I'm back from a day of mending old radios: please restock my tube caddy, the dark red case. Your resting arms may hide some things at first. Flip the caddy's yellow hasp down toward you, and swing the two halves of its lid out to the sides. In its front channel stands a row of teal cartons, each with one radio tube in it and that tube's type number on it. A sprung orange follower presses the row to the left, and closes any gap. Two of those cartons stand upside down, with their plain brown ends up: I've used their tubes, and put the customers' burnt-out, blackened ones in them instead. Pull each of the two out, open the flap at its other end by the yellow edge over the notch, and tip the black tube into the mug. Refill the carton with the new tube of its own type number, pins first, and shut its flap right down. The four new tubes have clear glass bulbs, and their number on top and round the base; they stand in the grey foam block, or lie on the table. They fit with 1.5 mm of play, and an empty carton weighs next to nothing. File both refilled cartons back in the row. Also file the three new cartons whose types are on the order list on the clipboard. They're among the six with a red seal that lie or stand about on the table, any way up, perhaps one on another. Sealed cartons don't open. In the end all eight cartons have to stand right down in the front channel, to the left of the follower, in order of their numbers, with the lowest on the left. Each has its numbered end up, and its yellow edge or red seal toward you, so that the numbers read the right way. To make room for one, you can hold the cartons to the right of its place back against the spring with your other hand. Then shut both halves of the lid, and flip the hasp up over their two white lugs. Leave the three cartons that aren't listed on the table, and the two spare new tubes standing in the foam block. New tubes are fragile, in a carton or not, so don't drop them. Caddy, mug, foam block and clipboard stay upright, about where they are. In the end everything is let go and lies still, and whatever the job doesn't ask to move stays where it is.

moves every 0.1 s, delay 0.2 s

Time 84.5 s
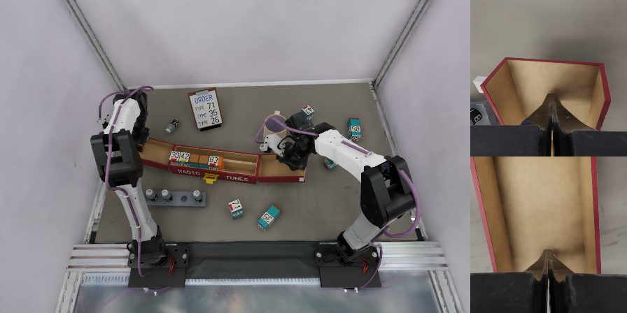C561 R538726360465593513525496597000 L399724381450586489513520597000

R513468489494502495500 L492493502501495502500
R510455493496502496500 L494477503500495502500
R509465494497502496500 L495463504500496502500
R511480490496501496500 L498457502499497502500
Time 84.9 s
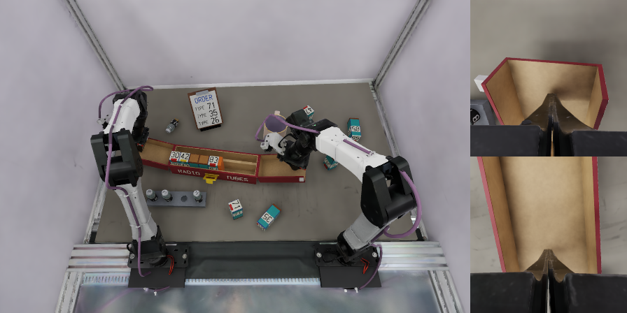C561 R538721360467594511526498597000 L398723381450586489511519597000

R512494487495501495500 L499475495497497501500
R511498488496501495500 L500493490494497501500
R510497492498501496500 L500507489493497500500
R509497494498501497500 L499509493495498501500
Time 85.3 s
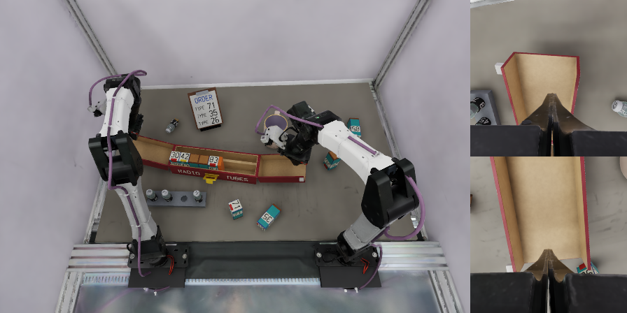C561 R539715359467594510526499597000 L398709385450586492510514599000

R507497495499501497500 L498508497497498501500
R505497497 L498506500
R503497500 L498506500
R501498501 L498505500
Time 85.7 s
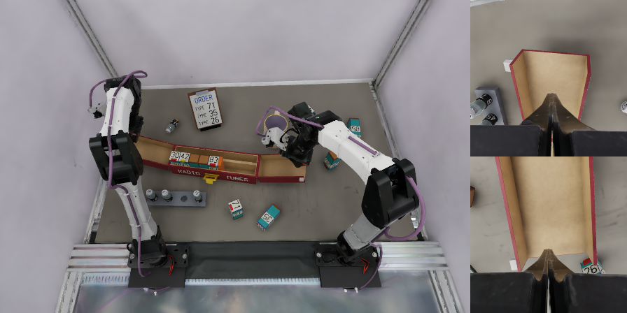C561 R540715358470595508527500596000 L398710383450586488509518598000

L498501500
L498499500
L498498500
L498498500
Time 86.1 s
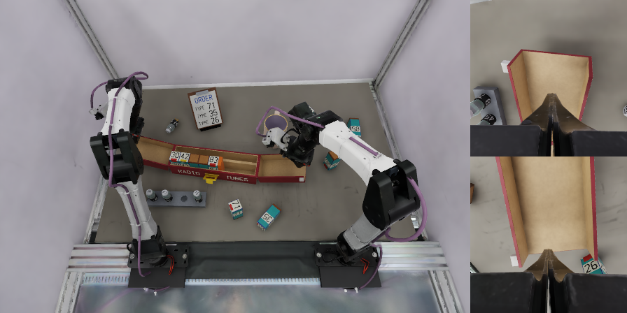C561 R541715357471595508527500596000 L398711383451586486508520598000

L498498500
L499498500
hold
hold
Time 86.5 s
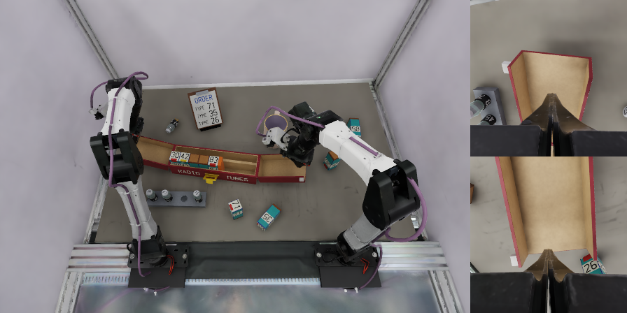C561 R541715357471595509527499596000 L398711383450585486507520598000

hold
L519495494501500497514
L538492487502500494510
L561488478504500491524
L581483472507500488514
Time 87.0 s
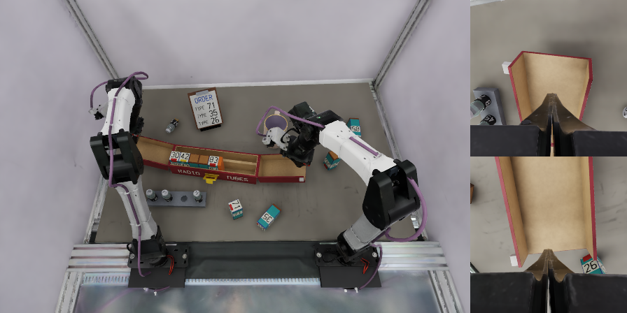C561 R541715357471595509527499596000 L398711382450585486507520598006

L590481472511499488527
L590485473512498489517
L588497475511498490526
L587508478511499492515
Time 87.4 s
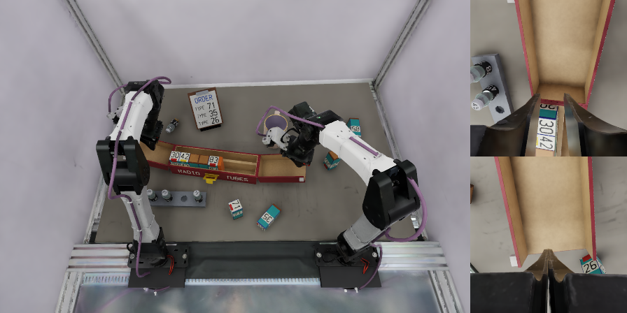C561 R541714358471595509527499596000 L420707375454589493512514598034

L574514483510499494518
L563515488509499495509
L538509496507497495506
L518504499505495495500
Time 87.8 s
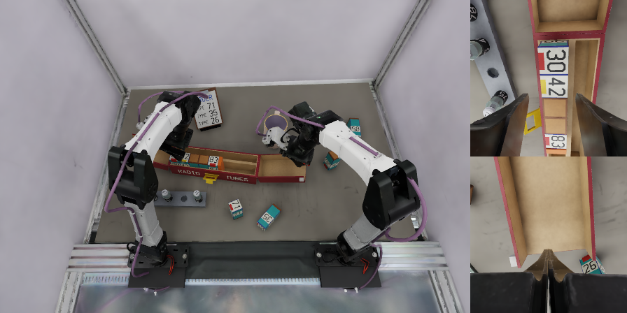C561 R541714358471595509527499596000 L446709368457590503519506598058

L506501500503495495500
L503501498501497496500
L503501497501498496500
L502501496500498496500
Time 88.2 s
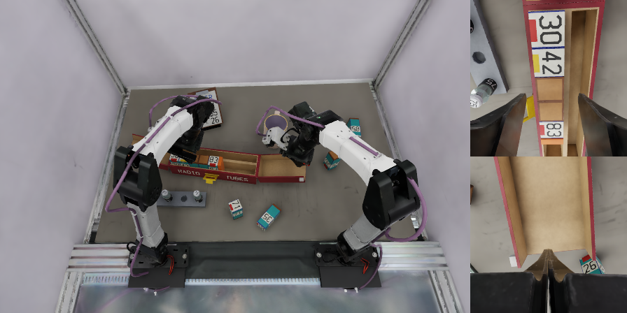C561 R541714358471595509527499596000 L453710368458590507517501599061

L502500497500499496500
L502498499500499497500
hold
hold
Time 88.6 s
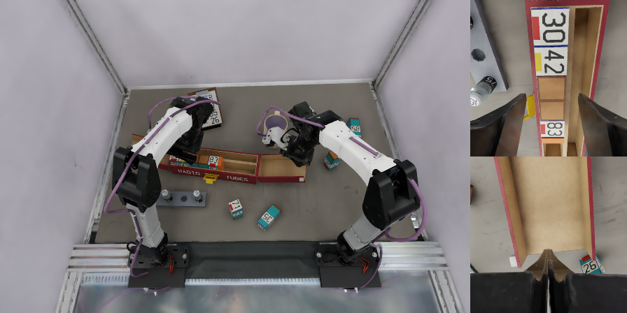C561 R541714358471595509527499596000 L453710367460591506516500599061

hold
hold
hold
L498511500
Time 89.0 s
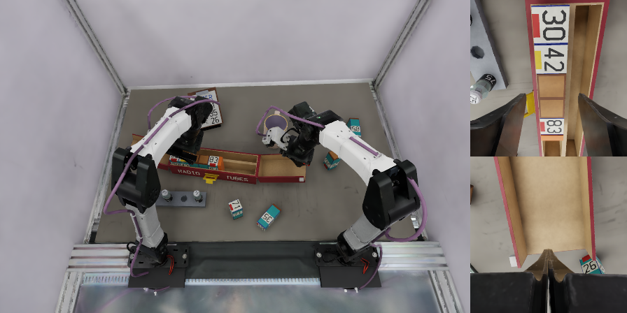C561 R541714358471595509527499596000 L453710367461592506515500599061

L498521500
L497530500
L498532502
L500521505
L501512506
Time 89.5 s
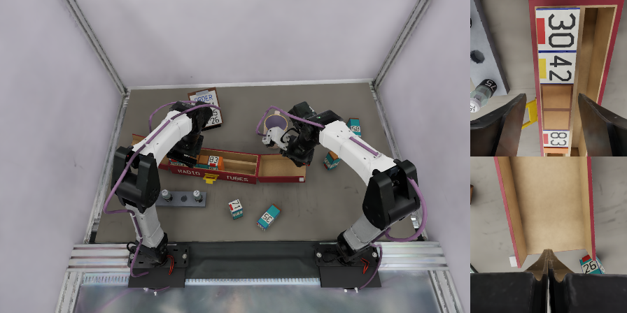C561 R541714358471595509527499596000 L452716366460592504515502599061

L501505506
L500504503
L499504501
L499504500
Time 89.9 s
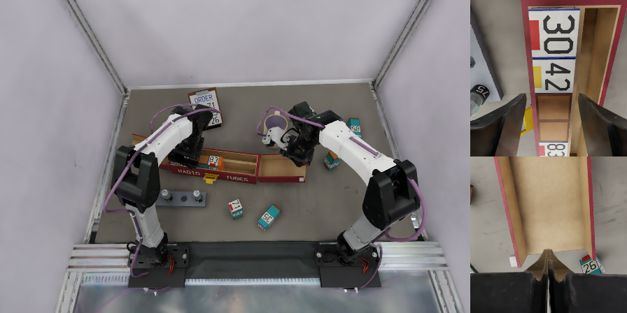C561 R541714358471595509527499596000 L453719367461592506515499599061

L499503499499500501462
L499503499499500501462
L499503499499500501472
L499502499499500501489
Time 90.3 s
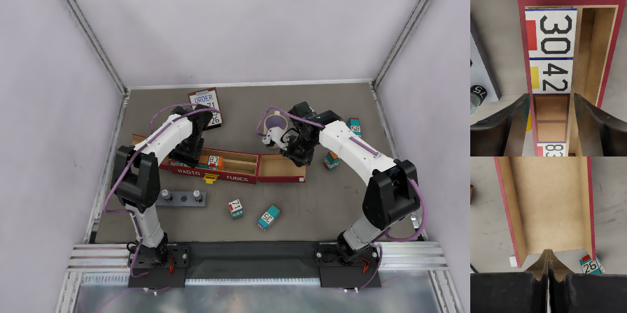C561 R541714358471595509527499596000 L453719367462592507514499599044

L499502499499500501489
L499502499499500501489
L499502499
L499502499
L499502499
L499502499
L501497499
L503491499
L504483498
L504474498
L503475498
